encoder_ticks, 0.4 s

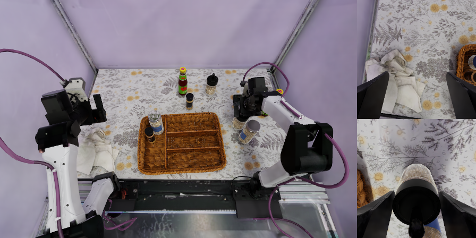R joints 3 91 62 -35 0 0, 347 -287 97, 46 2 -89, 5 -100 0, 66. L joints 15 50 63 -49 8 5, 246 357 277, 81 10 -58, 12 -99 -1, 85. Camera -121 12 855, 50 2 -86, 1 -100 -2
2083,3086,2752,1654,2052,2047,66,2223,2619,2761,1486,2144,2105,85

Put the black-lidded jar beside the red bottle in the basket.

2083,3058,2878,1518,2053,2047,45,2223,2619,2761,1486,2144,2105,85
